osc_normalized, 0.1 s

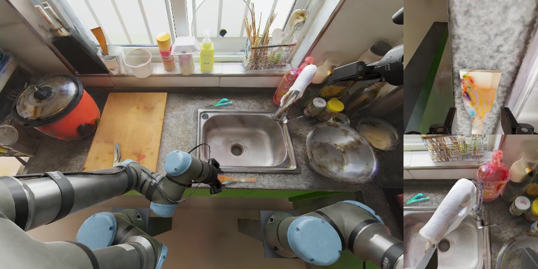R 376 -369 609, 52 1 -85, 0 -100 -1, 88. L 201 -73 204, 3 -50 -86, 100 7 0, 51. Camera 51 -1 941, 44 2 -90, 2 -100 -2

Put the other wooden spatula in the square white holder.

[0.000, 0.000, 0.000, 0.000, 0.000, 0.000, -1.00, 0.001, -0.014, -0.029, 0.000, 0.000, 0.000, -0.16]
